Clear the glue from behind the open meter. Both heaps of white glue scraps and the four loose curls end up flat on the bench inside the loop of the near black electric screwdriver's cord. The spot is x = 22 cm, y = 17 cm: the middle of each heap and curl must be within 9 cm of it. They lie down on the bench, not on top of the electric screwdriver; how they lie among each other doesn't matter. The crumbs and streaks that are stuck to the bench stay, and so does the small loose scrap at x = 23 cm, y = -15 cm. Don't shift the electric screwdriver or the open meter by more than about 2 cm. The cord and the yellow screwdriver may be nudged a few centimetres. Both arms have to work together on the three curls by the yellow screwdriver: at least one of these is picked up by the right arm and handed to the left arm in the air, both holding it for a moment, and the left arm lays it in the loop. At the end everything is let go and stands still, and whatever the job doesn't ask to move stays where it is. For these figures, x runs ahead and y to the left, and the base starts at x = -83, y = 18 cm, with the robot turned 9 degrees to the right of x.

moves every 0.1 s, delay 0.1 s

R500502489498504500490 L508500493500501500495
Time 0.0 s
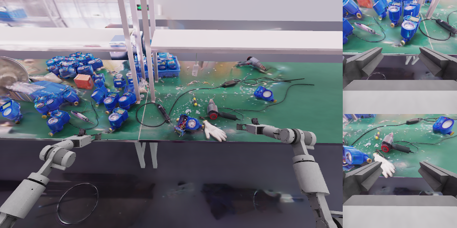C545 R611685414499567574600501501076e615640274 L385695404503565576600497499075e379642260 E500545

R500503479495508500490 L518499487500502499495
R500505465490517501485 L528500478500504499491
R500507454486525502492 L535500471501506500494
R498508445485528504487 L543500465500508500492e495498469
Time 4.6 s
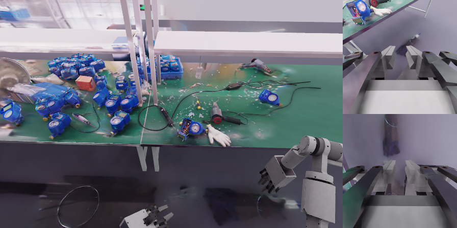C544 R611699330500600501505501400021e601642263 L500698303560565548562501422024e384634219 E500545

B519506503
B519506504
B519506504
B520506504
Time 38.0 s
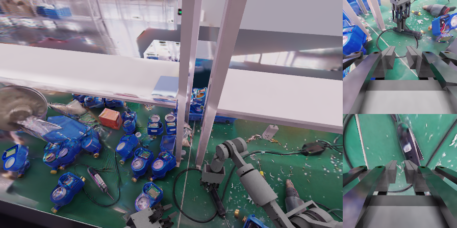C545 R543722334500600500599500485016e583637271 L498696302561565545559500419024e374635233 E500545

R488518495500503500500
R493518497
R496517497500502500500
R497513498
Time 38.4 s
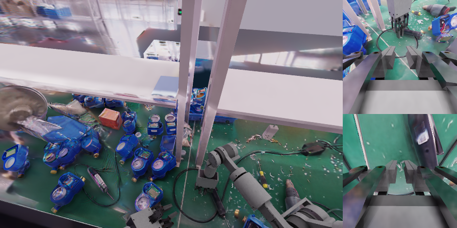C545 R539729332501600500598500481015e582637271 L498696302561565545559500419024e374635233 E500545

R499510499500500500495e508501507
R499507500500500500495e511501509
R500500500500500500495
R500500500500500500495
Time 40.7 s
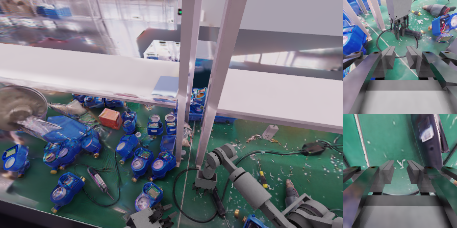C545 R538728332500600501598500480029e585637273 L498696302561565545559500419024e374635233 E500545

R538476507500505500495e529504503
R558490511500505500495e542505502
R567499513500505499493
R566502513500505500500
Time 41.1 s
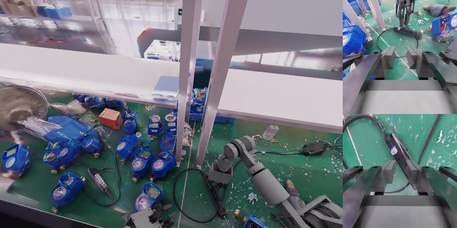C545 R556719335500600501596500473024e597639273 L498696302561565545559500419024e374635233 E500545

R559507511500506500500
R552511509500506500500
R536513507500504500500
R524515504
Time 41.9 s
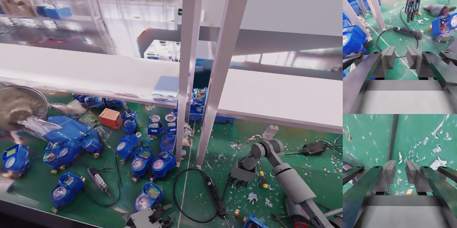C545 R584728340500600500593500464022e613638271 L498696302561565545559500419024e374635233 E500545

hold
hold
R500506500
R501511500
R501513499500499500500
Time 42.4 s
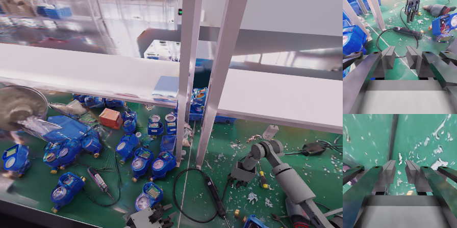C545 R585729341500600501593500464022e613638271 L498696302561565545559500419024e374635233 E500545

R500512500
R500509500
R500506500
R500504500
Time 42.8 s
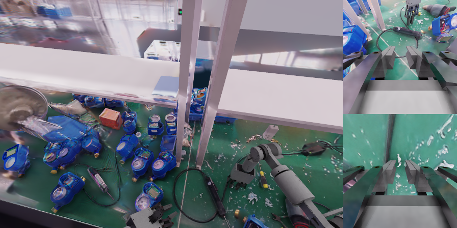C545 R585734341500600501593500464022e613639271 L498696302561565545559500419024e374635233 E500545

R500502500
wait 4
R499501499
R499500497
R499500498
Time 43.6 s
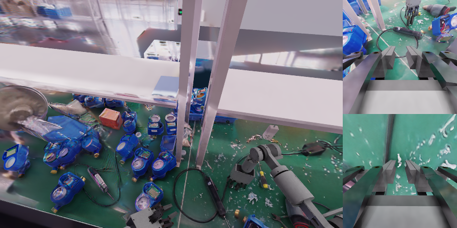C545 R585735341500600501594500465022e613639271 L498696302561565545559500419024e374635233 E500545

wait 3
R500500499
R500500498
R500500499500500500495
R500501499499500500495
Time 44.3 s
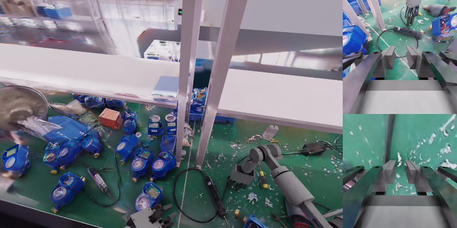C545 R585735340500600501594500465021e613639270 L498696302561565545559500419024e374635233 E500545

R500501500500500500493
R500500500500500500493
R500500499500500500494
R500500501500500500495
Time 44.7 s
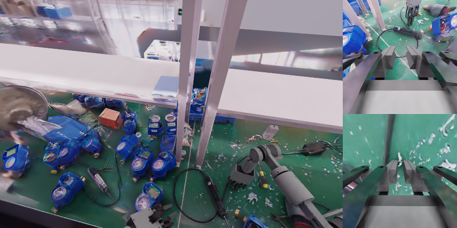C545 R585735340501600501594500465012e613639270 L498696302561565545559500419024e374635233 E500545

R500500500500500500495
R500500500500500500495
R500500500500500500495
R499500500500500500495
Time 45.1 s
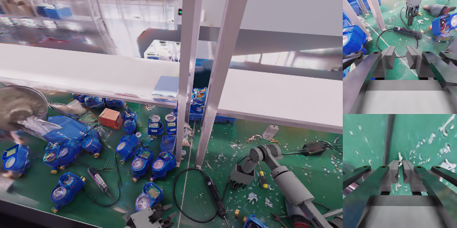C545 R585735340501600501594500465008e613639270 L498696302561565545559500419024e374635233 E500545

R500500500500500500495
R500500501500500500507
hold
hold
hold
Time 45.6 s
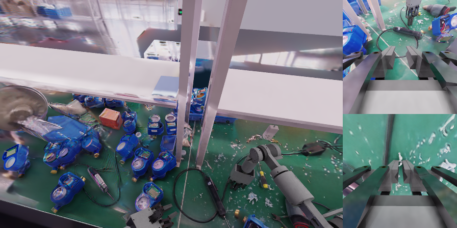C545 R585735340501600501594500465008e613639271 L498696302561565545559500419024e374635233 E500545

hold
R500498500500500500508
R500496500
R501497499500494500500
R501498499500489500500
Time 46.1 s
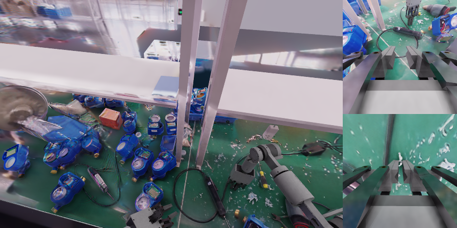C545 R584734340500600500594500467009e613639271 L498696302561565545559500419024e374635233 E500545

R501500499500479500500
R502500499500469500500
R503500499500467500500
R503500500500466500500
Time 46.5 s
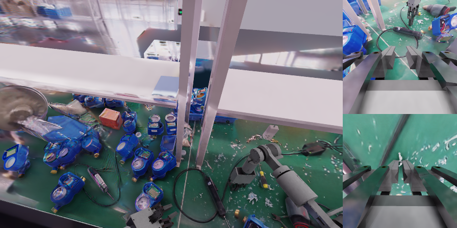C545 R585734338500600500600500504009e618638272 L498696302561565545559500419024e374635233 E500545

R503500500500466500500
R502500500500466500500
R502500499500466500500
R503500500500466500500
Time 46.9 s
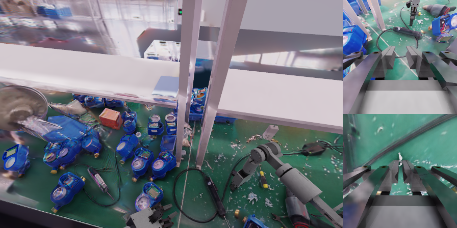C545 R586734338500600500583500556009e625636276 L498696302561565545559500419024e374635233 E500545

R503500500500467500500
R502500500500468500500
R502500500500477500500
R502500500501487500500
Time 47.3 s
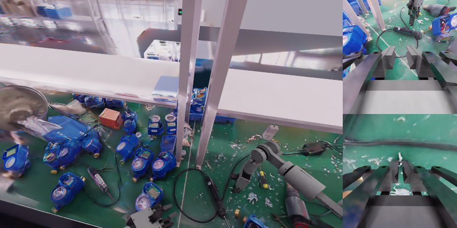C545 R586734338500600500546500589009e631633279 L498696302561565545559500419024e374635233 E500545

R501500500501494500500e500501498
hold
hold
hold
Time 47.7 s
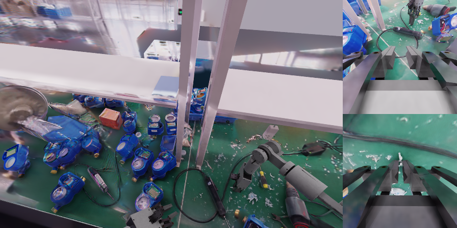C545 R587734338500600501538499592009e632633279 L498696302561565545559500419024e374635233 E500545

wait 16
R499495500
R497490500
R494485501500499500500
R492481502500497500500 Le496502509
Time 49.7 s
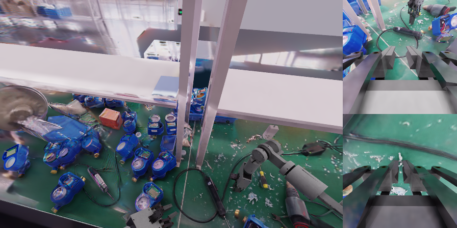C545 R585731338500600500537500593009e632633280 L498696302561565545559500419024e374635233 E500545

R485479504500494502500 Le495502511
R478478504501491503500
R470482504501488503500
R464487505501486504500
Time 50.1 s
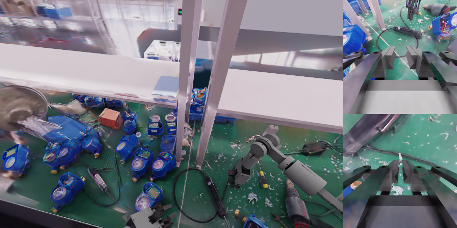C545 R578722340497600502527499596009e631632283 L498696302561565545559500419024e373636235 E500545

R461489503501486505500
R461491500501487504500 Le496502511
R462491495500486504500 L506502503e500504517
R462491491500486505500 L512504507500502500500
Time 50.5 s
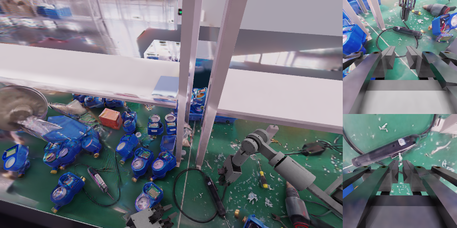C545 R562717340491600502506499600009e625632288 L499696302561565545559500420024e373636238 E500545

R464492487500486505500 L518505509500503500500
R465492483499486504500 L522506510500504500500
R467492479499486504500 L527507512500504500500
R469492475499486504500 L529509514500504500500
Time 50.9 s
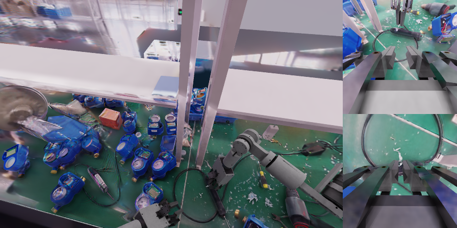C545 R546714334484599498484500599008e619633290 L506699306563565542556500417024e378638246 E500545

R475494475499486504500 L528510513500504499500
R480496477499486504500 L525511513500504500500
R484496480498488504500 L519510510501504500500e512500533
R487497483498489503500 L515509508501503500500e507499531
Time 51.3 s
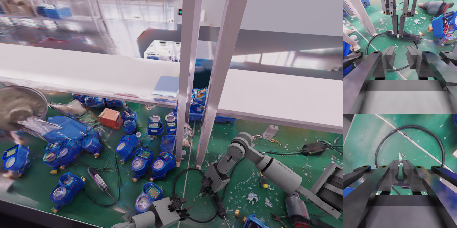C545 R536711324479598492463500593008e617634290 L518703311566565538550500413024e387639257 E500545

R491498488499493502500 L509508507501503500500
R494498492499496502500 L506505506
R497499496 L503503503
Re497502496 Le500499508
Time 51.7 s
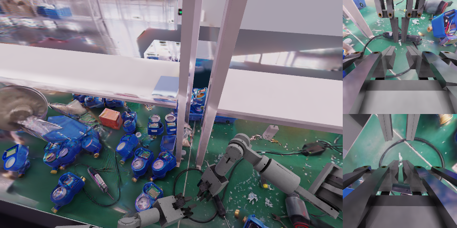C545 R532710319477597488454500589008e616634290 L522707313567564536547501412024e389639264 E500545

Le499499507
hold
hold
hold
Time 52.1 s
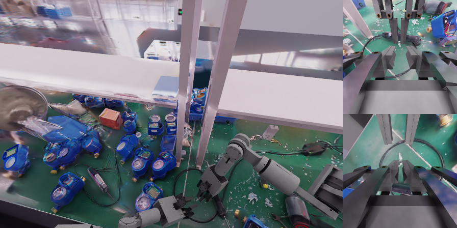C545 R532710319477597488454500589008e615634289 L522707313568564536547500412024e389639265 E500545

hold
hold
hold
hold
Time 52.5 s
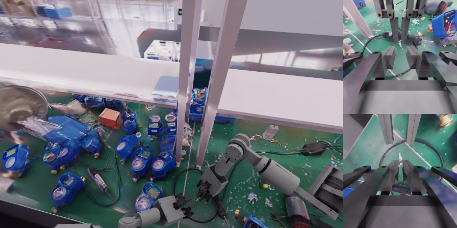C545 R532710319477597488454500589008e615634289 L522707313567564536547500412024e389638266 E500545

L503502502
L507504504
L508504504e508498512
L508504504e507498514
L507504505
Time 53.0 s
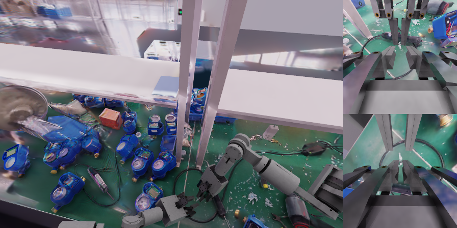C545 R532710319477597488454500589008e615634289 L525708314567564536547500412024e392638268 E500545

L506505504
L506503502
L504502501
L502501501e501499508
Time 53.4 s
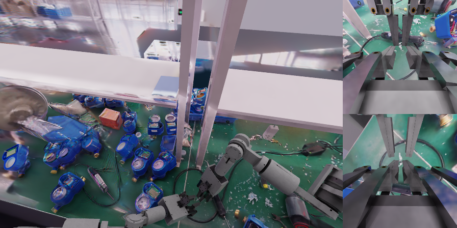C545 R532710319477597488454500589008e615634289 L527710316567564536547501412024e394638270 E500545

Le500499508
hold
hold
hold
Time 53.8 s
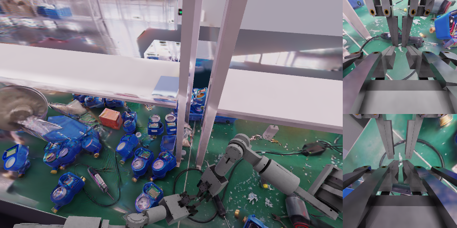C545 R532710319477597488454500589008e615634289 L528710316568564536547500412024e395637272 E500545

L500501500500501500494
L500500500500501500494
L499500500500500501488
L500501500500500501490
L500500500500500500491
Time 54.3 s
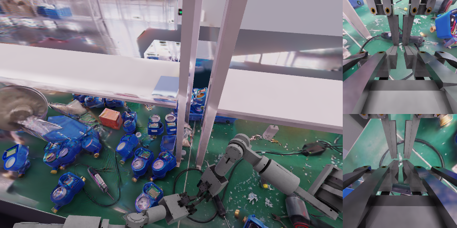C545 R532710319477597488454500589008e615634289 L527710316567565536547501412011e395637273 E500545

L500500499500500500495
hold
hold
hold
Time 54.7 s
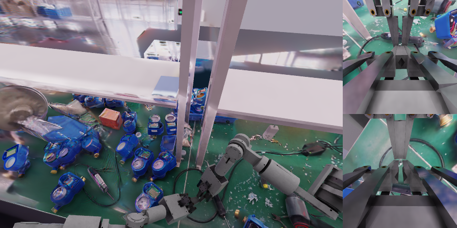C545 R532710319477597488454500589008e615634289 L527710316567564536547501412000e395637273 E500545

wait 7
L500500500500500500525
L500500500500500500525
L500500500500500500519
hold
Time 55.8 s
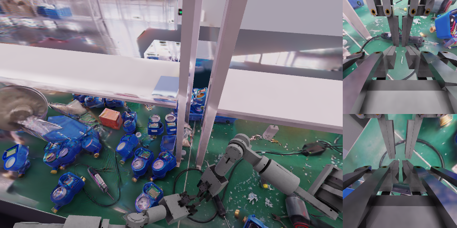C545 R532710319477597488454500589007e615634289 L527710316567565536547501412022e395637273 E500545

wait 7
L500501500
L499502500
L500502500
L500502500
